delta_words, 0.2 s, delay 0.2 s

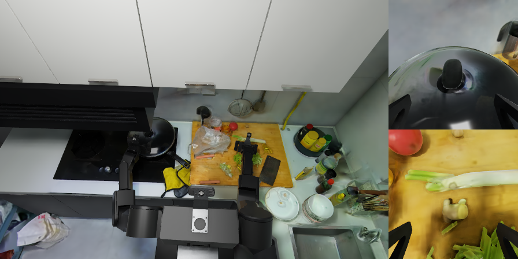R 372 1321 792, 15 73 67, 98 0 -22, 99. L -292 1181 749, 29 27 92, 95 0 -30, 99. Camera 1368, 1 82 57, 100 -2 0

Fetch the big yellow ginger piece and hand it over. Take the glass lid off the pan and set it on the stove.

R right 4 down 17 away 11 tipnear 4 ccw 4 tipleft 1 close 36 L right 8 down 8 away 24 cw 2 close 43
